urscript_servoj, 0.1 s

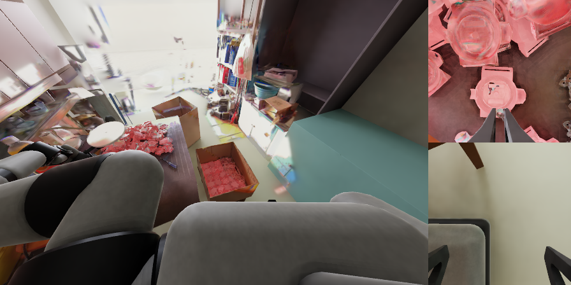R joints 43 26 5 -101 11 31 -5, 240 -274 -282, 38 1 -93, 0 -100 -1, 89. L joints 1 85 -5 -74 30 14 -59, 398 613 41, 29 -18 -94, -53 -85 0, 8. Torso joints 474. Base. Camera 65 62 563, 69 0 -72, 1 -100 1
servoj([0.7479, 0.4567, 0.0920, -1.7597, 0.1858, 0.5411, -0.0847]) # right
rq_move(2) # right
servoj([0.0113, 1.4847, -0.0804, -1.2836, 0.5313, 0.2430, -1.0375]) # left
rq_move(233) # left
set_torso([0.474])
set_base([0.000, 0.000, 0.0000])

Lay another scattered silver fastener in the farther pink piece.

rq_move(3) # right
servoj([0.0045, 1.4586, -0.0718, -1.2668, 0.5006, 0.2391, -1.0427]) # left
rq_move(255) # left
set_base([0.000, 0.000, -0.0001])
